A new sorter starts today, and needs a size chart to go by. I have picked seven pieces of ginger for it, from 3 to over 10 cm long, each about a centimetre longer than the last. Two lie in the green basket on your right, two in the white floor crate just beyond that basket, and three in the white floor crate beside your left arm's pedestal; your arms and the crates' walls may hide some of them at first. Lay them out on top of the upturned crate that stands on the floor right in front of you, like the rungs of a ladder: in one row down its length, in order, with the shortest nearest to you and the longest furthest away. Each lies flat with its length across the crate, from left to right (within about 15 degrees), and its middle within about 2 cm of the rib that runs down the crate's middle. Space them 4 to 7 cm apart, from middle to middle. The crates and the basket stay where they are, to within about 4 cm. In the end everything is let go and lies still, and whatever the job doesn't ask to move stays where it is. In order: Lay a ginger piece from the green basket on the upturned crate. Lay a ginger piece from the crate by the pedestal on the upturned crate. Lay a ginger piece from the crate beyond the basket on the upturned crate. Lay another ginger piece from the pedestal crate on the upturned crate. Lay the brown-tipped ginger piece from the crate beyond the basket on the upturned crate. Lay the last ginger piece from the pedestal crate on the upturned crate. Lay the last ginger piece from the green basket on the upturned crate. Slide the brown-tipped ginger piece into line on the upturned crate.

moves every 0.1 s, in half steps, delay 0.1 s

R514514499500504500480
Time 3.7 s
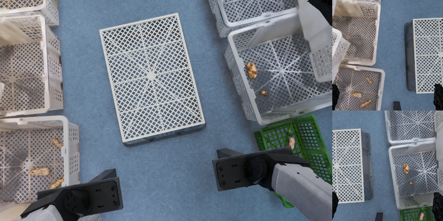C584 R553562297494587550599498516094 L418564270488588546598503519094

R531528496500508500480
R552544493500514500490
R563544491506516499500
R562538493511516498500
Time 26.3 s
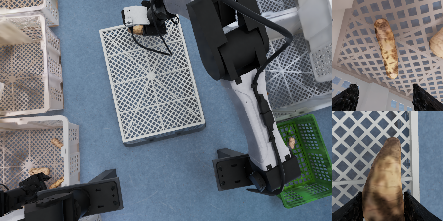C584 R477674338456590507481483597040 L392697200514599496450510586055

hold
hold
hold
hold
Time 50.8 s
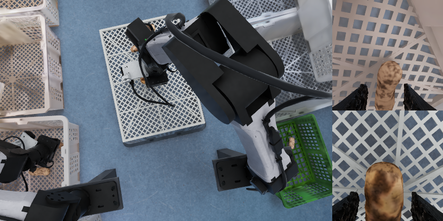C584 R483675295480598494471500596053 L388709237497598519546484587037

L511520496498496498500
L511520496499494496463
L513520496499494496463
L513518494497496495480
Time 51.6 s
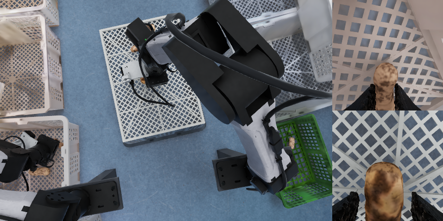C584 R483675295480598494471500596053 L388709238497598521546483587020

L512518492494498497490
L512518492494498497490
L512518492494498497490
L509512494494498497517
L505506497494498497517
L505506495494498497514
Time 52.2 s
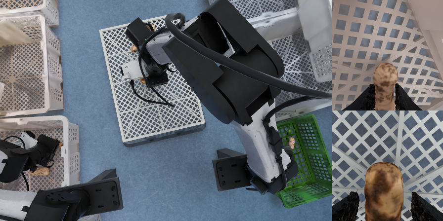C584 R483675295480598494471500596053 L388709238497598521545483588028

L505506493
L506506491
L508508491
L508510491
L508510489
L508510489
L506508491
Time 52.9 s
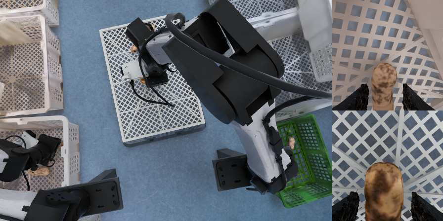C584 R483675295480598494471500596053 L388710238497598521545483588036

L506508491496498497464
L506508491496498497464
L506508491496498497479
L505506493496498499479
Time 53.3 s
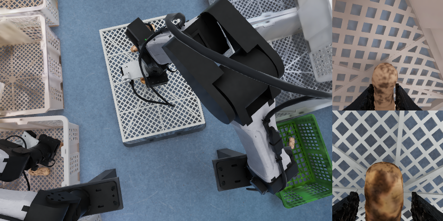C584 R483675295480598494471500596053 L388710238497598521545483588022

L503506494496498499479
L503506494
L505506495
L505506495
L503506494
L505506495
R495480507504500503500 L497488495498500500490
R490462512507500507500 L490470498500500502490
R490424512507500507500 L491434492500504502490
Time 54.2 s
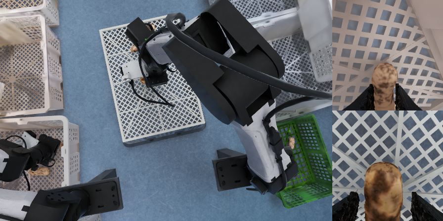C584 R483674296479598495471499596053 L388710238497598521545483588022

R495400505 L490400490499508504490
R534400492498504498508 L498362487500524502490
R568410482493510493508 L508348487498536502490
R590450478490514488505 L526364493496544497490
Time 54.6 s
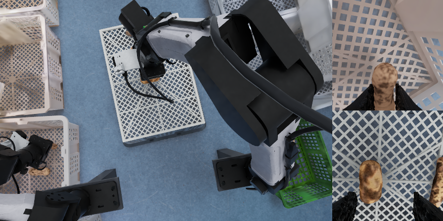C584 R480656299473596501471491595059 L386696238495598521549484586022

R600486476486514485500 L543386496495546493490
R590510474486512485500 L558410497492544486490
R590520474488512486500 L566416504492548486490
R593516479492512486500 L571416513494552487490
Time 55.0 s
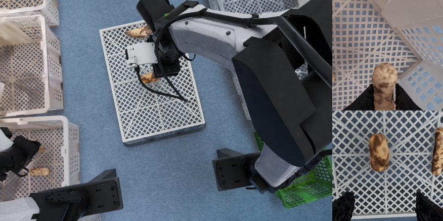C584 R492650298476597500479495598061 L387678238497598521564486576022

R578512486496510489500 L565432510496544489490
R583512489498510487500 L573440512496546489490
R590518488498512487500 L585444516496548489490
R573518489498510487500 L571454513496540489490
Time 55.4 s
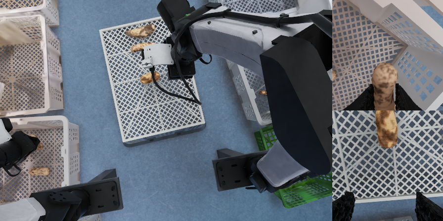C584 R503650297479598500486497599061 L393668242502598519578486561022

R576520494498510487500 L570458517498540491490
R578520494500510488500 L576462518498542491490
R597522492498514487500 L587460526499548494490
R605520495501516486500 L594460532499552496490
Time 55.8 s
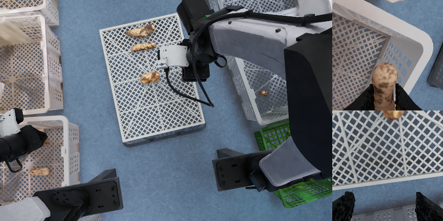C584 R514651295483599499493500600061 L402663246508598517589486544022

R602518499503516486500 L594468528499550494490
R600518498505514487500 L593472524499548494490
R600520498505514487500 L592476521497548493490
R600520498503514486500 L591476523499548496490
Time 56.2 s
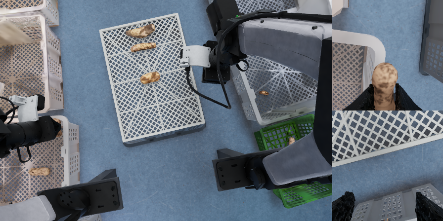C584 R529652295488599499505501600061 L415659253512598514597486519022

R600520498503514486500 L591478523499548496490
R601522494503514486500 L587478526501546496490
R601522493501514486500 L582478528501546496490
R599524492501512486500 L579476535501544496490
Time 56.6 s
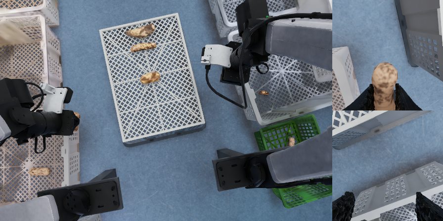C584 R541654295491600501514501599061 L427659257516598509599485495022

R599526494501512486500 L578478539503544496490
R600530488499512486500 L579482537501544496490
R598536486497512485500 L582488528497546495490
R597542482494512487500 L583490524494546497490
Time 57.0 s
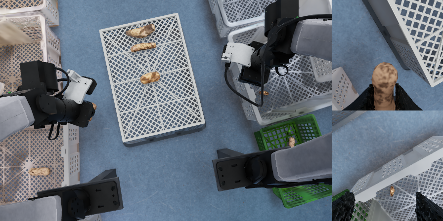C584 R558655296496600503526498597061 L441657265517598507594486468022

R593554479490512486500 L583490524496548497490
R592562477488512488500 L581490521496548497490
R589566482488512488500 L580492519494548497490
R589566492492512488500 L580492519494550497490
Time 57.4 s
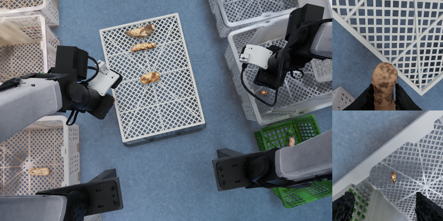C584 R571659294500600501535499594061 L454657271518598502583486446022

R586570500496512489500 L580492519494550497490
R582576499496512489500 L580494517494550497490
R570588495494512489500 L579496515494550497490
R564594496494510489500 L579498513494552499490
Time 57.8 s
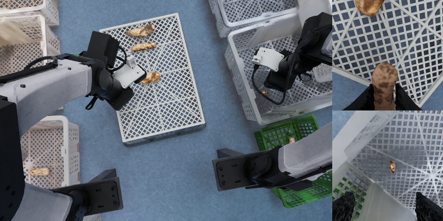C584 R583668294502600499544500590061 L467657277518598498568486428022

R556600494496510491500 L577500510492552499490
R554600492496510491500 L577504510492552499490
R551602487498510491500 L566518506492546499490
R545602486498508491500 L555530500492542499490
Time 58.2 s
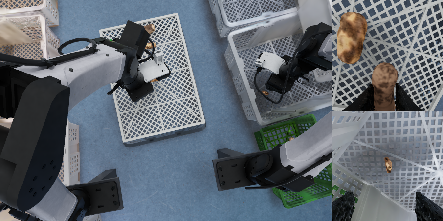C584 R590680294504600497550500587061 L480660283517598494548487414022

R540596483495506493500 L544536494492536500490
R532580484495504493500 L532528494492528500490
R523568484497502493500 L524520502498520498490
R514558480497500495500 L515516507503514494490
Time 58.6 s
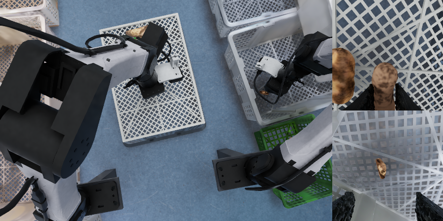C584 R595691294506600497553499585061 L487667284515598490535485408022

R508554477494498497500 L511512508505510495490
R507544475493498497500 L511516508505508495490
R505536474493498497500 L509516504503506496490
R503530474493500497500 L506516501501506496490
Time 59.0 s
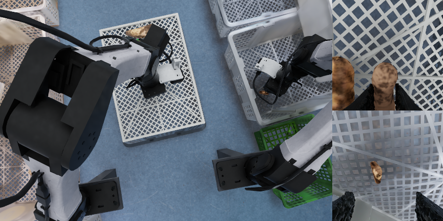C584 R596694295506600499553498585061 L488670284516598490533485407022

R503530472493500497500 L506512499501506496490
R501530472492500499500 L505508497498506498490
R501530472492500499500 L503506494498506498490
R501526474492500499500 L502508490496506499490
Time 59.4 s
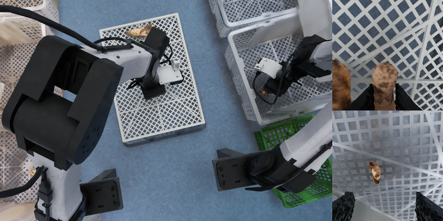C584 R597696294507600498553498585061 L487672284515598489533485407022

R501516482 L503504493496506497490
R503506494 L503500494498506498490
L505496497498506498490
L506494499501506496490
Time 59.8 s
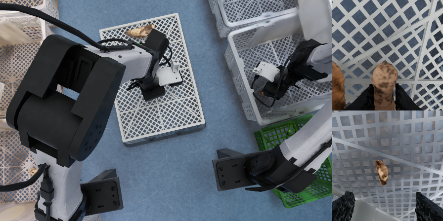C584 R597698292508600496553499585061 L487674283515598488533484407022

R498500498 L506494499501506496490
R496500497 L506494499501506496490
R497500495 L504494499500506498490
R496500497 L504494499
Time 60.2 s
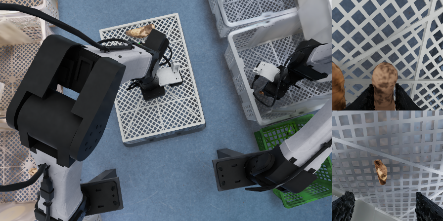C584 R597698292508600496553499585061 L487674283515598488532484407022

R496500497 L504494499
R496500497 L504494499
R496500497 L504494499
R496500497 L504494499
